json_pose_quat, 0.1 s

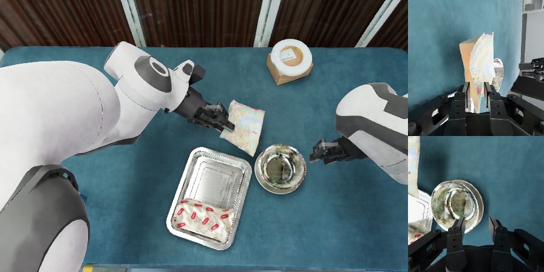R 425 -305 115, 0 34 -94, 1 -94 -34, 36. L 514 -66 106, -25 -75 -61, -16 -59 79, 22. Camera 198 -21 831, 37 1 -93, 0 -100 -1
{"right": {"position": [0.425, -0.305, 0.115], "rotation": [0.173, -0.985, -0.004, 0.001], "gripper": 0.036}, "left": {"position": [0.514, -0.066, 0.106], "rotation": [0.435, 0.888, -0.127, -0.076], "gripper": 0.022}}

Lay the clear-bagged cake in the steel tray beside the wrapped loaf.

{"left": {"position": [0.468, -0.035, 0.114], "rotation": [0.423, 0.891, -0.149, -0.070]}}
